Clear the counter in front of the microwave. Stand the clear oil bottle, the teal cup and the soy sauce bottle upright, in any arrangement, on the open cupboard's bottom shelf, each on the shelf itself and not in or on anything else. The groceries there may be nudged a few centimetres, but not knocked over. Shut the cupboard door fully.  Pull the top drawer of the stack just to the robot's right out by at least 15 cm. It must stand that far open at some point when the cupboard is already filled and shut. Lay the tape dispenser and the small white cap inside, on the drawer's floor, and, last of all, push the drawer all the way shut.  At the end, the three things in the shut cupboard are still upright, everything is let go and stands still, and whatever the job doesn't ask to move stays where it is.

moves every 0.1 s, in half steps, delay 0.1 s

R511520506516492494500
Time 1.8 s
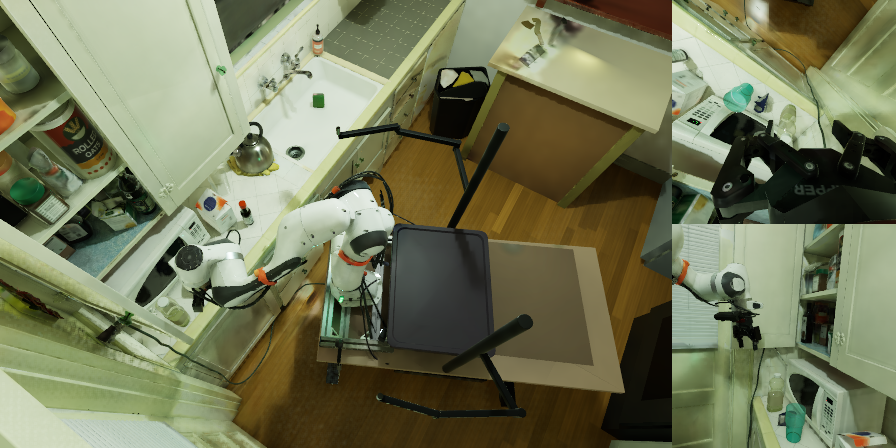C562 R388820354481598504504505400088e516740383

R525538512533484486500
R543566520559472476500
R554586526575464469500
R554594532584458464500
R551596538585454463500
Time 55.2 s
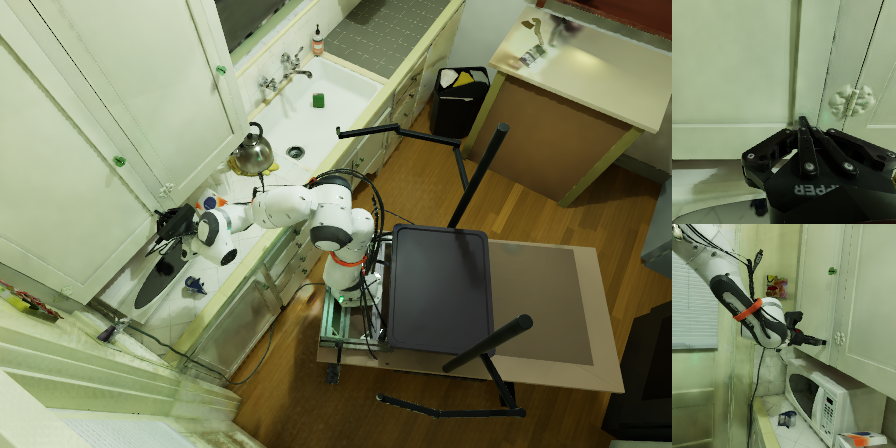C562 R341803423417513554555500584000e496741388

R486522502
R486522502
R489522502
R492516500
R492514500
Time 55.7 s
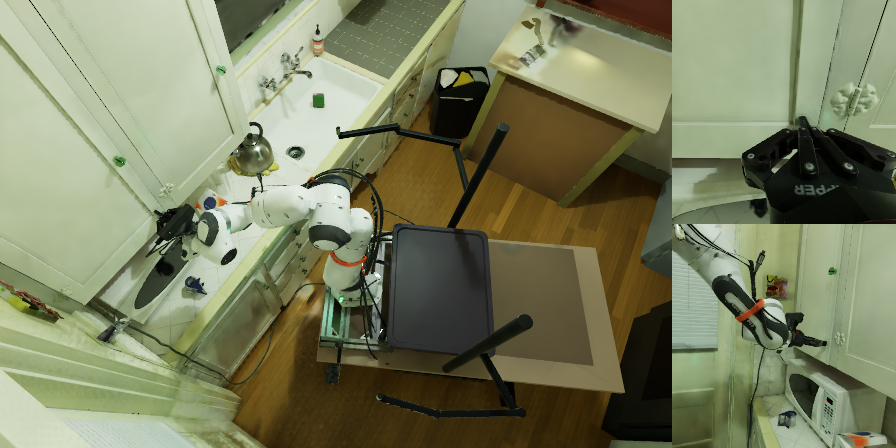C562 R340804423416513553554499584000e495741388

R493514501
R493512501
R494508503
R500500500
R500500500
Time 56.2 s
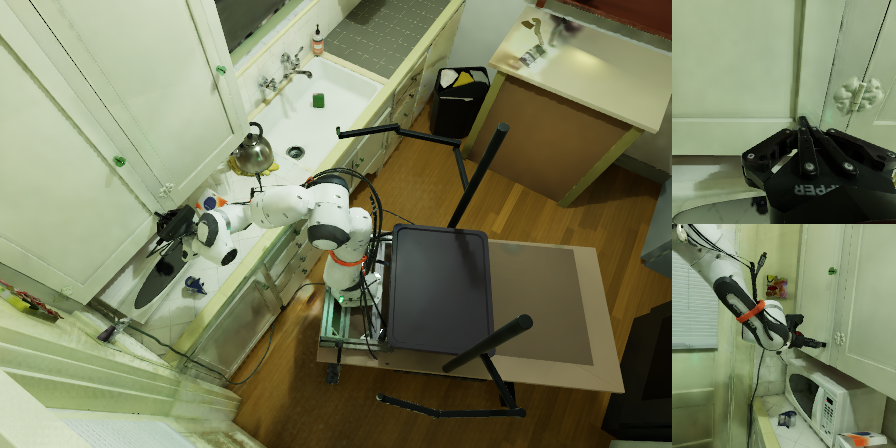C562 R340806422416513553553500585000e494741389

hold
hold
R526504490500500500540
R552510480500500500540
R595532473502502496540
R636546468502502493540
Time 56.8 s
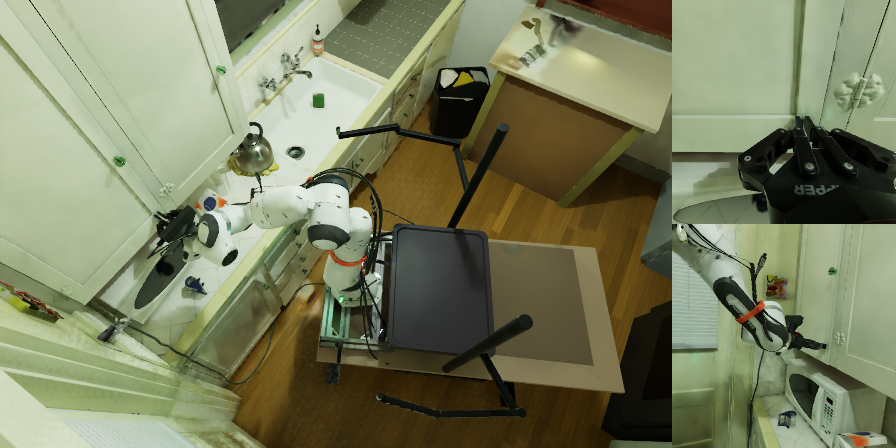C562 R342809421416515552553500585020e496741388

R660572489502506485540
R672590510505510479535
R673608529505514473526
R667620540504514469518
R661624545506514465509
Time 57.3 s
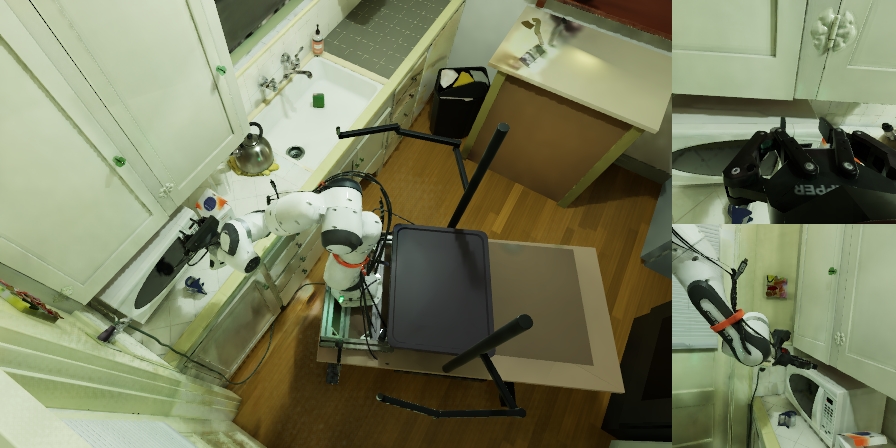C562 R367833423422529555555491583064e504740385

R659624549507514464500
R656622549507514464500
R655622548507512464500
R655620548507512464500
R652622548509512462500
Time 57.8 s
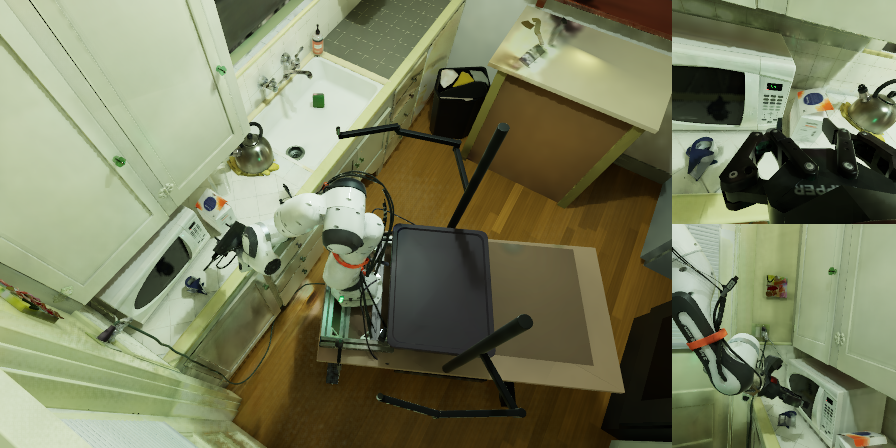C562 R389857430433544560558480579064e504740386

R649624548509512462500
R646624550512510462500
R646626550512510462500
R645628552510510461500
R645630552510510461500
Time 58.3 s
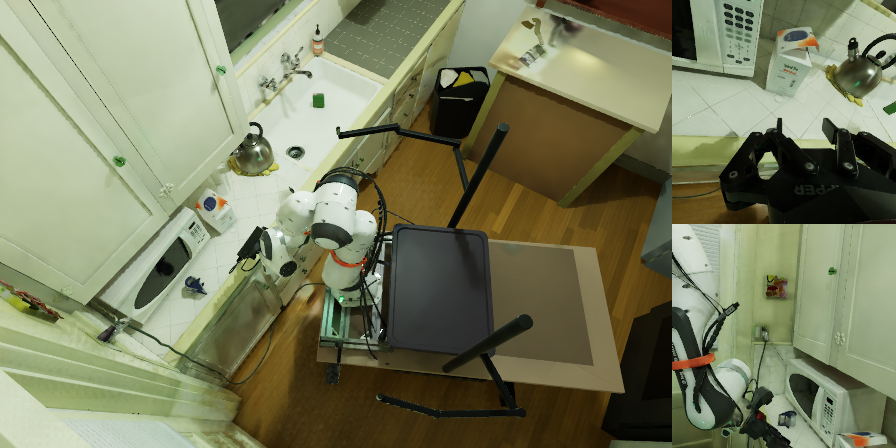C562 R417885438451558565557464574064e493742393

R642630552509508462500
R636636554507508461500
R629640558507508461500
R615648566505510461500
R600656574505510461500
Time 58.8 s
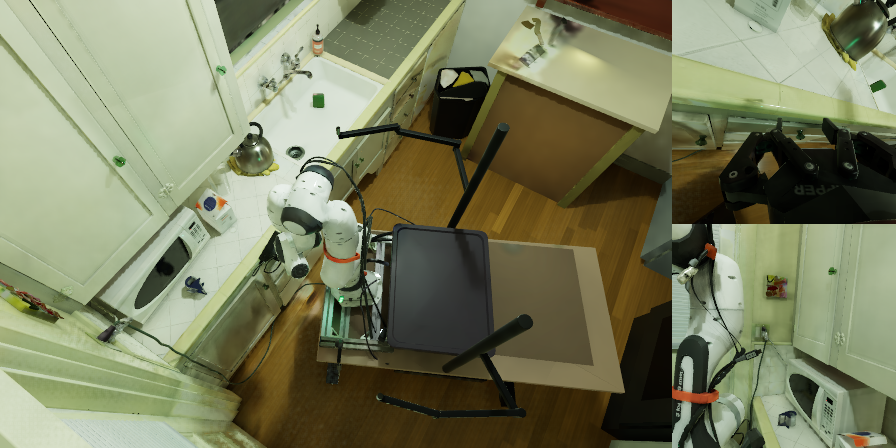C562 R441910448470566569551450570064e472752408

R579654577503510462500
R564652579504508463500
R545626567504504469500
R533600554504502475500
R518558535502500482500
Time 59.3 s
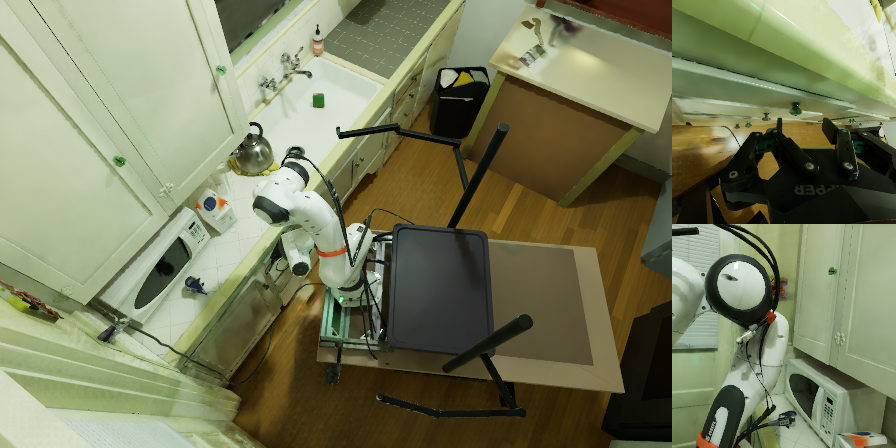C562 R452934459486569571546441567064e455769422

R506522519503498489500
R501496510503496494500
R498480504502496496500
R500474503
R500474503
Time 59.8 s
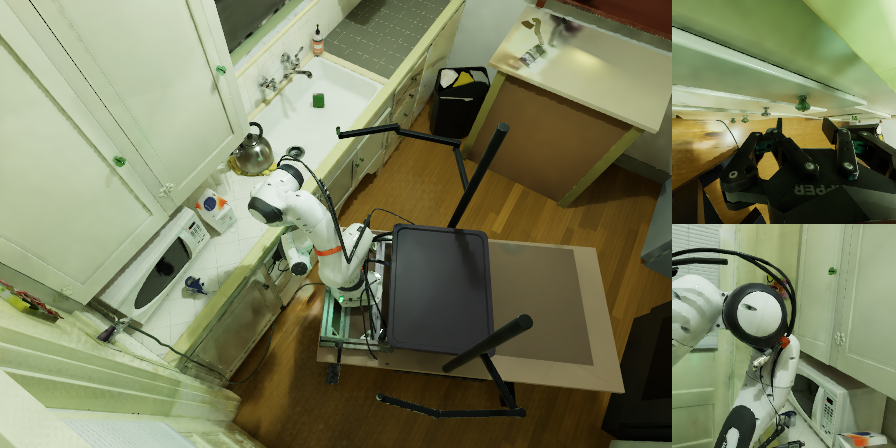C562 R452940461488570571543440567064e451777426

R500474503
R500476500
R502480496
R500488492
R500494492
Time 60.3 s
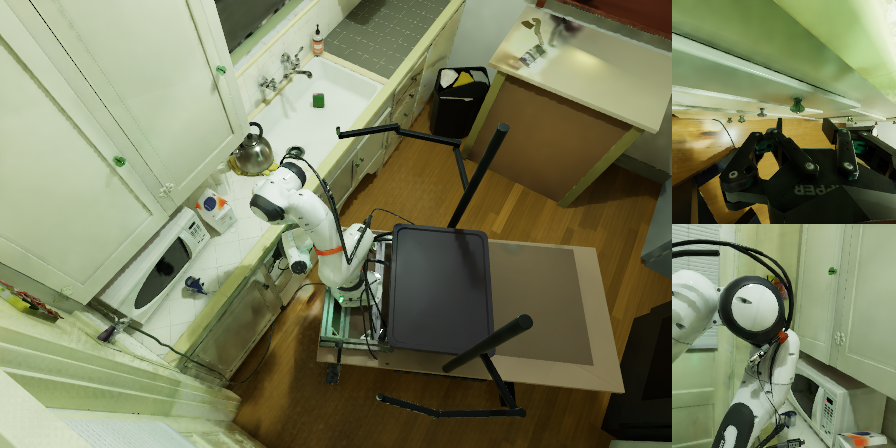C562 R452937462488569571542439567064e452775427

R500500494
R500504497
R500506500
R501506501
R500506503
R500506503
R500506503
R500506503
R500506503
R500506503
R498524521
R495542542
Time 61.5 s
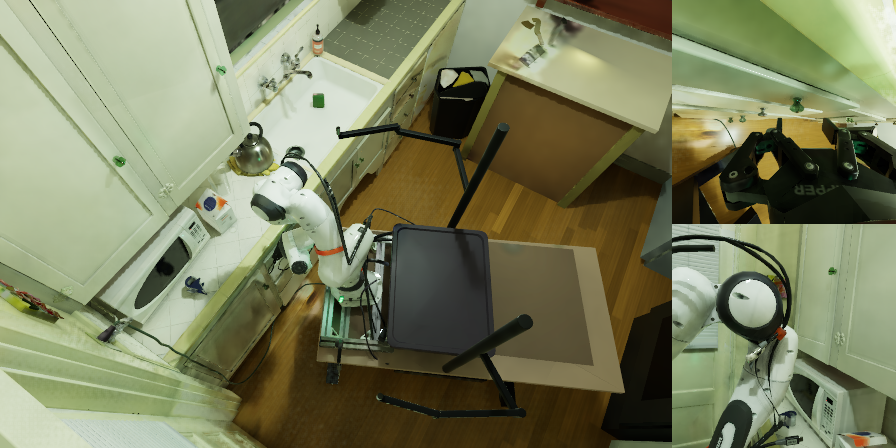C562 R452937462488569571542439567064e453775427

R494560562
R494574573
R497574568
R496570555
R497552532
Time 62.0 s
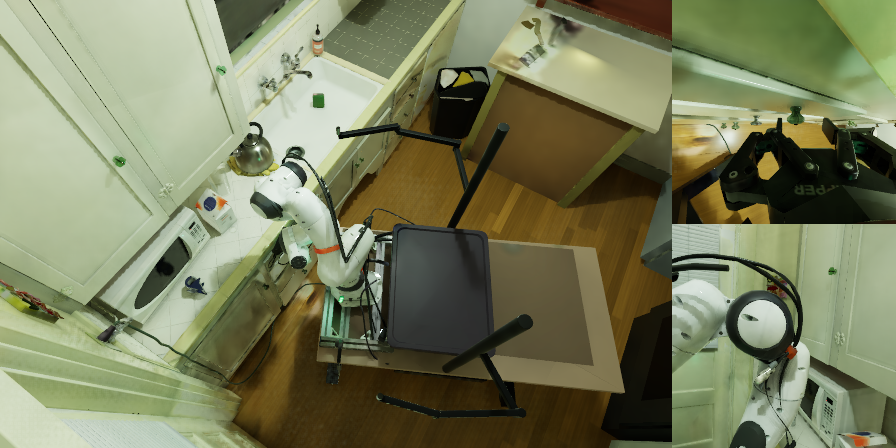C562 R451946474489568572543438565064e451783433

R495534513
R496518501
R497508497
R497504497
R499504496
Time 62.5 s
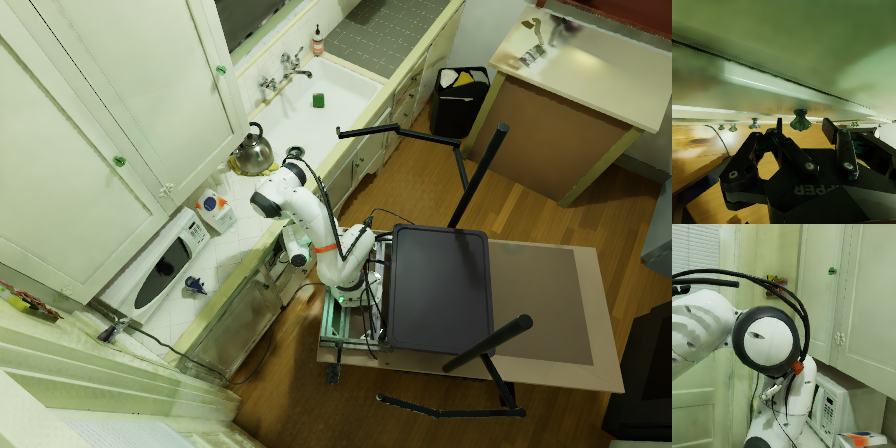C562 R451949476489569572543438566064e450787436

hold
hold
R499500499501500501460
R499498499501500501460
R499498499501500501460
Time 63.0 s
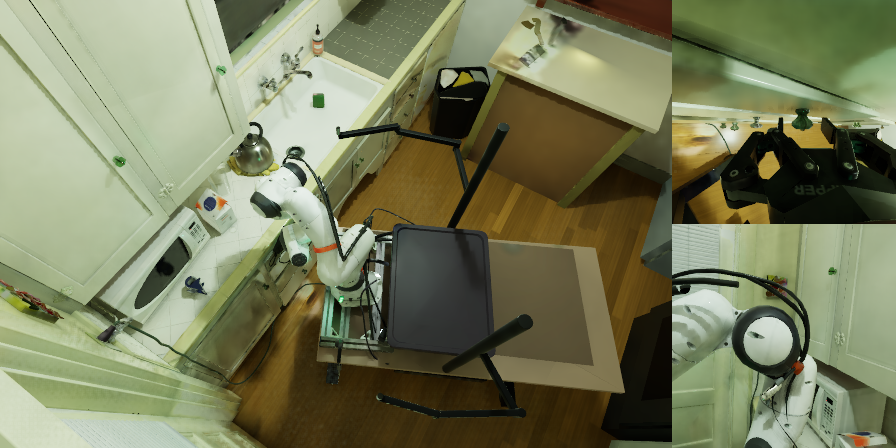C562 R451950475489569571542439567052e450787436

R499498499501500501460
R499498499501500501460
R500498500501500501466
R516498488500504497466
R532498479497508494466
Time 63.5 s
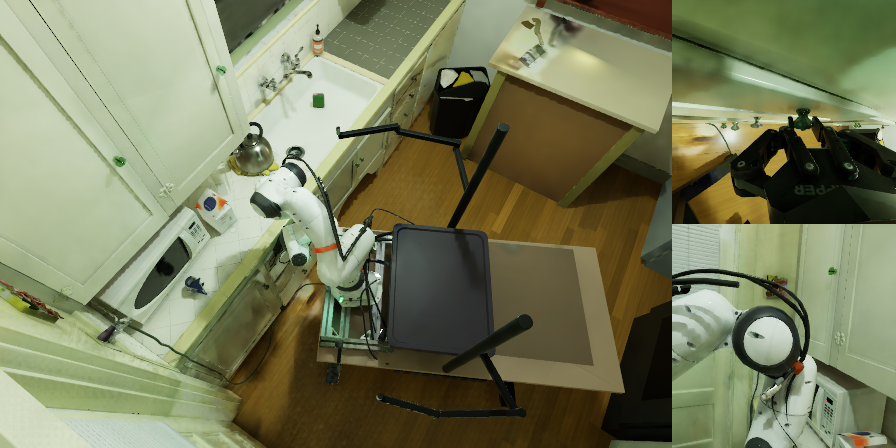C562 R451950475488570571542439567033e450787436

R557498464495512488490
R580498448491518484490
R601498435487520480490
R611498428484522477490
R615498424483522475490
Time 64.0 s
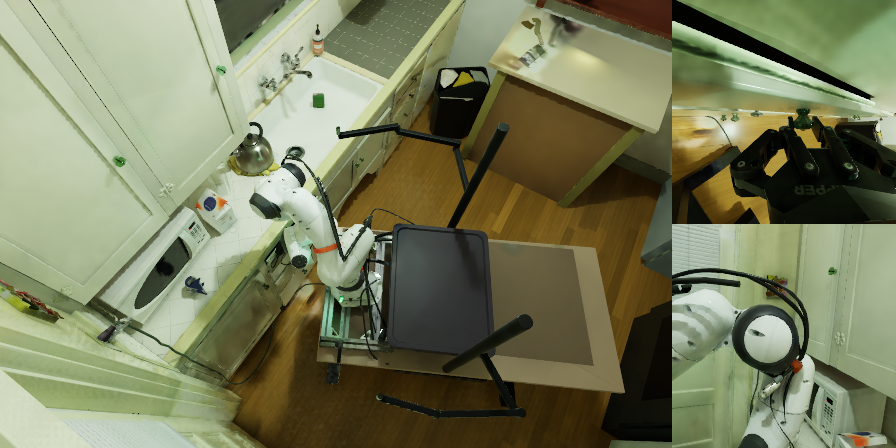C562 R460950469498573569543438566033e449786434

R615498424484524474490
R614498426484522474490e500492494
R612498427484522474490
R606498430484522477490
R602498434484520477490
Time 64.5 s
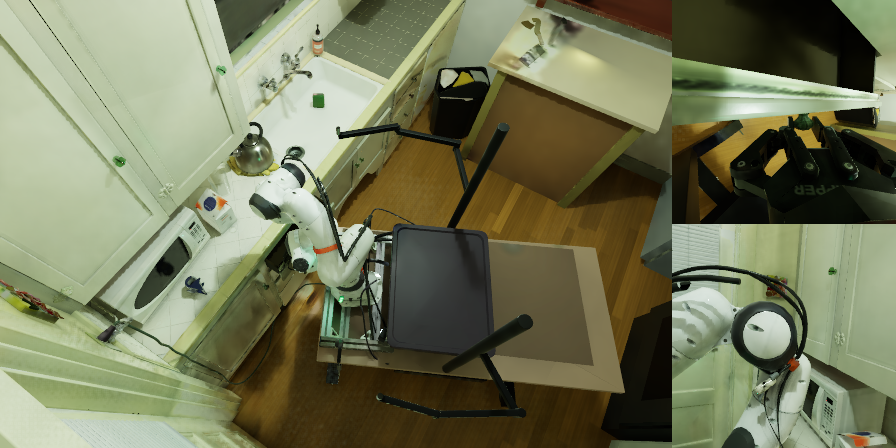C562 R476950459514577563543438566033e449786434

R590498442487518480490
R582498447488516481490
R561498460489512485490
R545498469492510488490
R534498477493508490490
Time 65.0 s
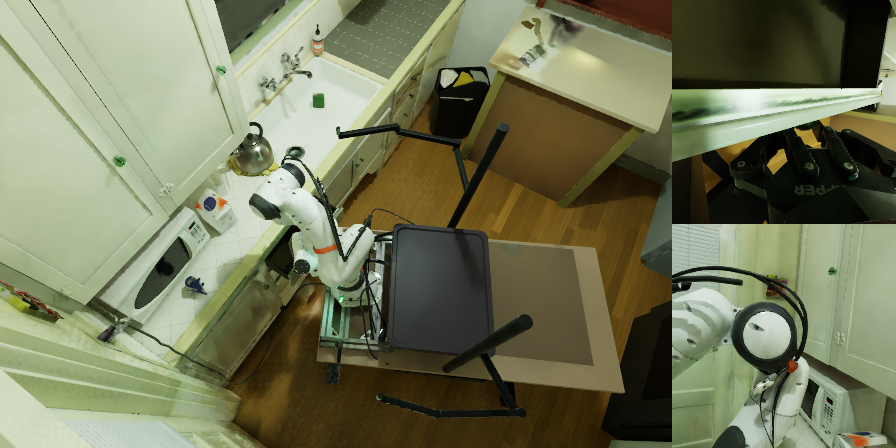C562 R484950454521578559543438566033e449786434

R528498480495506491490
R526498481495506491490
R525498483495506491490
R523498484496504493490
R516498488496502496490
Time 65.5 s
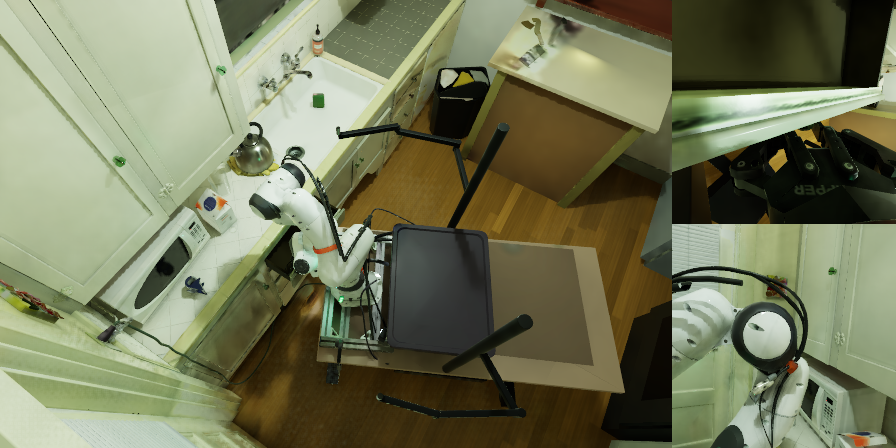C562 R486950453525578557543438566033e449786434

R512498492
R506498495
hold
hold
hold
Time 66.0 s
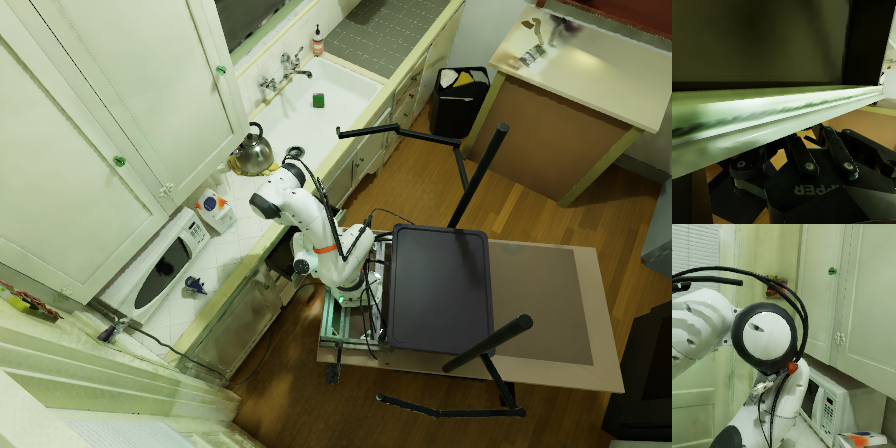C562 R488950452526578556543438566033e450786434

hold
hold
hold
hold
R497500500500498500521
R497500500500498500521
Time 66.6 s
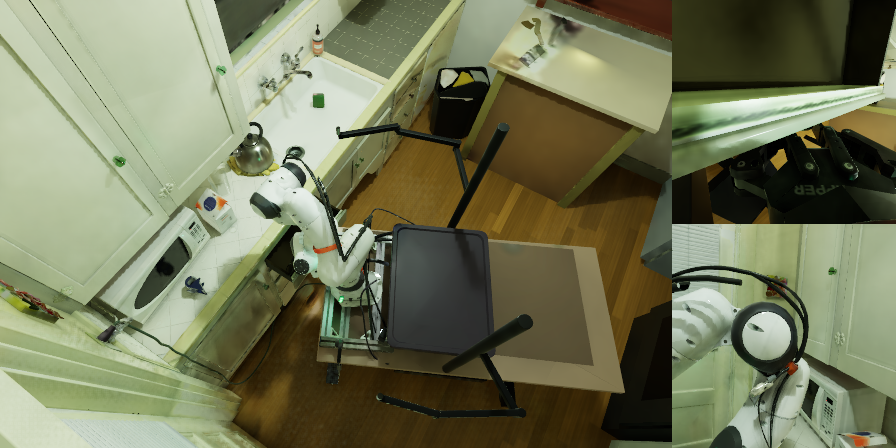C562 R488950452526579556543438566033e450786435

R497500500500498500521
R497500503501498501514
R486476491503498500506
R474452475
R455410454504502504500
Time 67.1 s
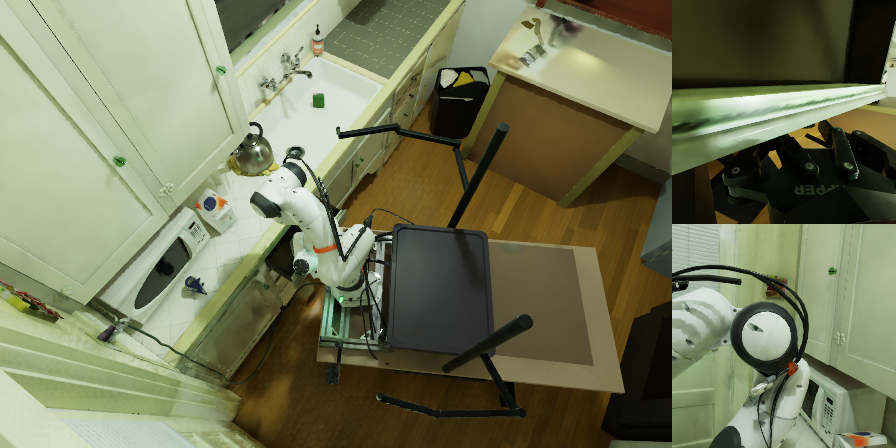C562 R488948448528579554543439567054e452781432

R436376442505508509500
R416352450514532525500
R404340463521554541500
R399340479527572554500
R403346489530584562500
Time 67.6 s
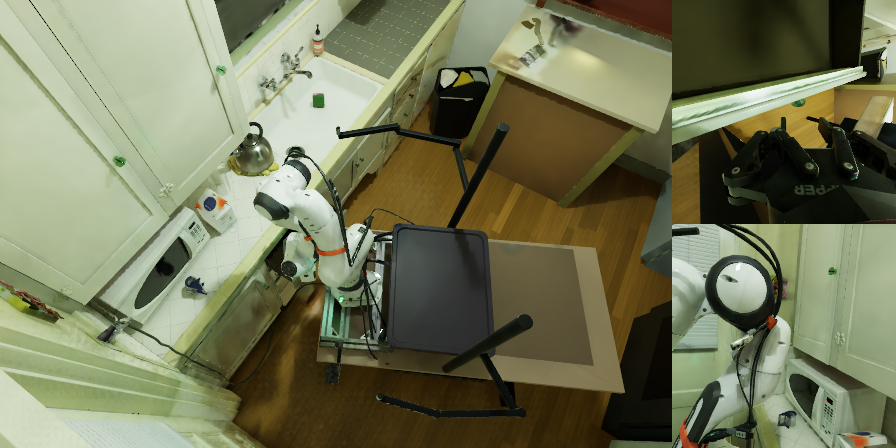C562 R478927437533580550568443546054e463762419

R403360494531592566500
R401374498530594568500
R392392507528596569500
R383406512528598569500
R372426520525598569500
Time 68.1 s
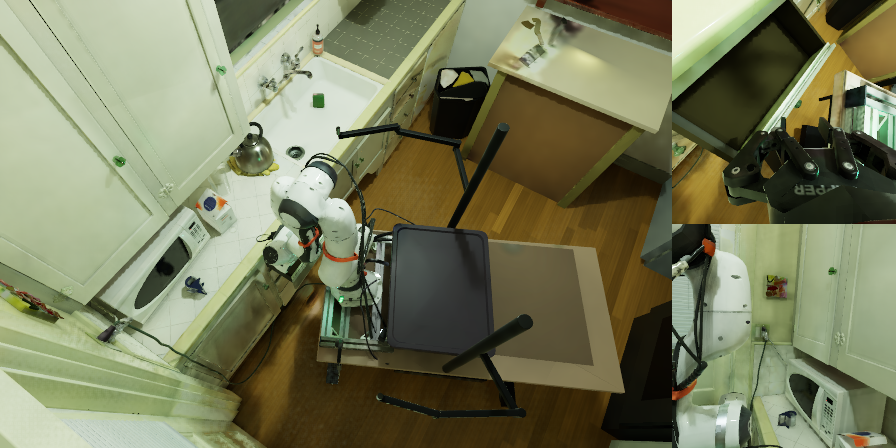C562 R462908437531585543595471488054e482746405

R362442526521600567500
R350456532518600567500
R344466537515602567500
R341474540513602567500
R341478540510602567500
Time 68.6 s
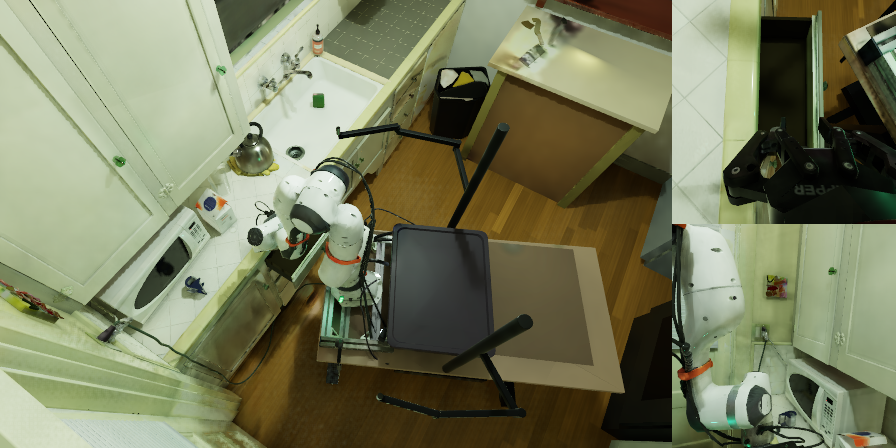C562 R442900442521591536577507437054e487743401

R341484540504602567500
R340490538498604566500
R340492538496604566500
R340494538494602565500
R338496537489600565500
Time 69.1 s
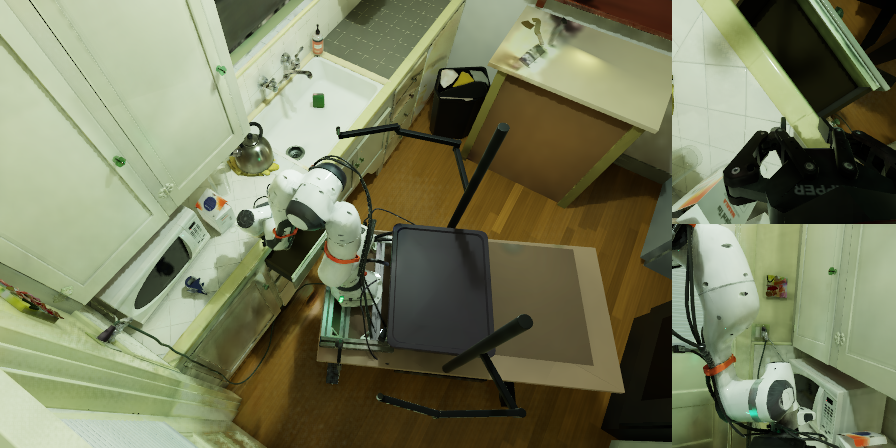C562 R415895449499596528510528405054e483745405

R337496532484600566500
R339498531480598567500
R340498530479596566500
R359502524481580556500
R376506516484564545500
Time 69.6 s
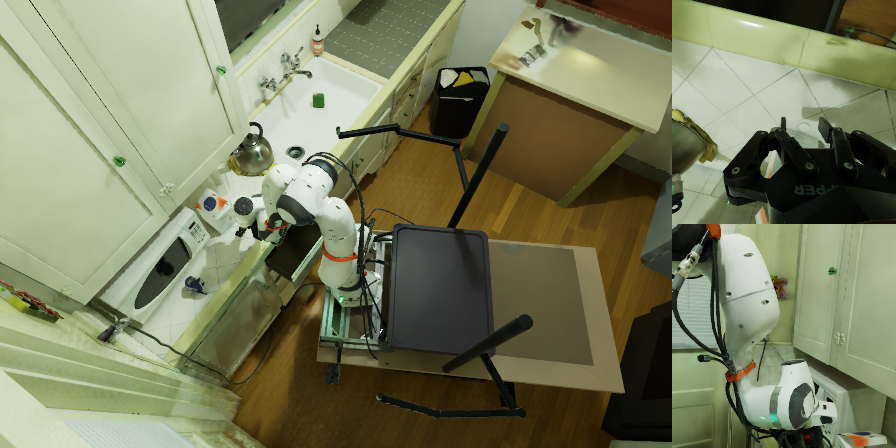C562 R392892455475594524449508415054e476749410

R409510507490540528500
R436512501495524515500
R455510498498512507500
R463508496500508503500
R466506496
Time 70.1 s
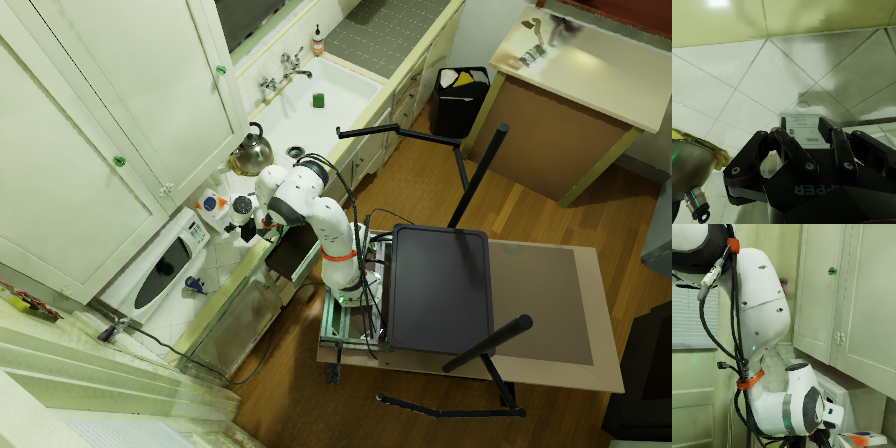C562 R387893456470592524438500422054e470752411

R468504494
R472506496
R483508499
R494506503
R501504504
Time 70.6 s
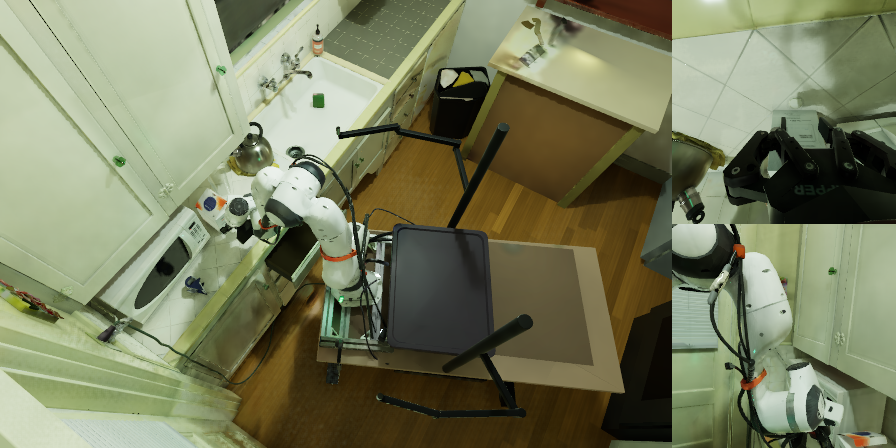C562 R382894455469592524437500422054e468753411

R504500504
R506496503
R506496500
R504496499
R503496497
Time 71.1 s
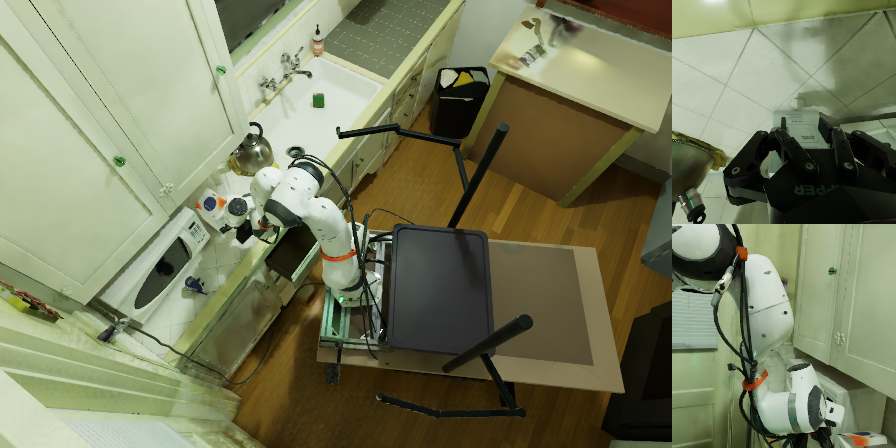C562 R382894456470592525437500423053e466754411

R503496497
R503496497
R503496497
R503496497
R497522503500498500494
R490550507500498500494
R483568511499500501495
R471580513
R468574513
R468564513
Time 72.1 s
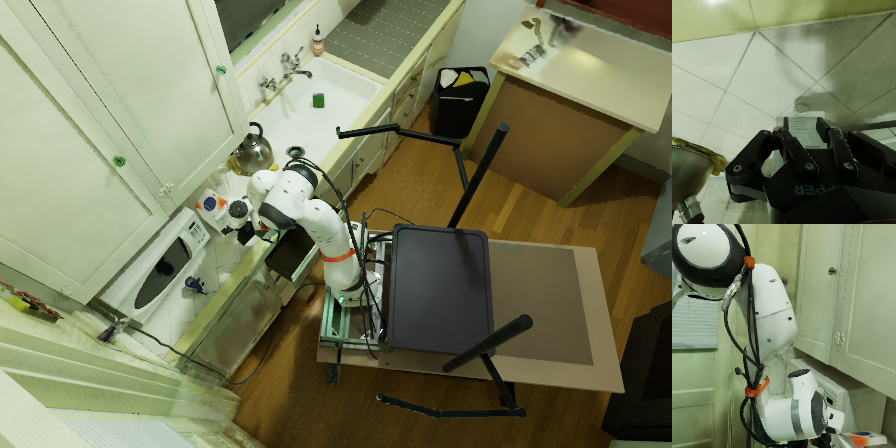C562 R382902458472592526436502423047e461758410

R471548510
R474536510
R477528507
R480524505
R481524503
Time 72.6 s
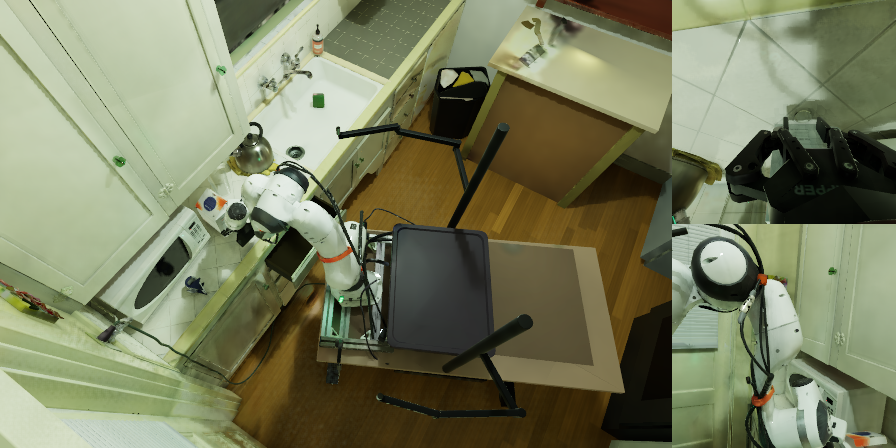C562 R380907459472592526436502423047e456762411

R483524502
R484522501
R486520502
R487518501
R487516501
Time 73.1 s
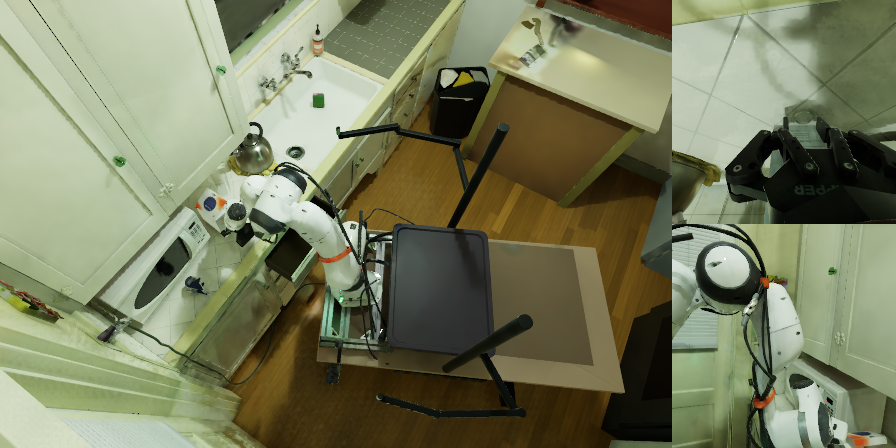C562 R380908459472592526436502423047e454764411

R487514501
R489514500
R490514501
R493510501
R494506500
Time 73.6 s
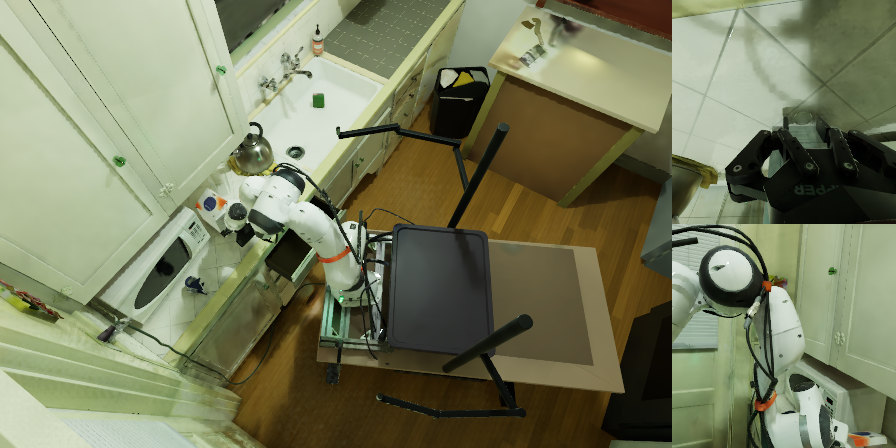C562 R379910459470592525437500422047e453765411

hold
hold
hold
hold
hold
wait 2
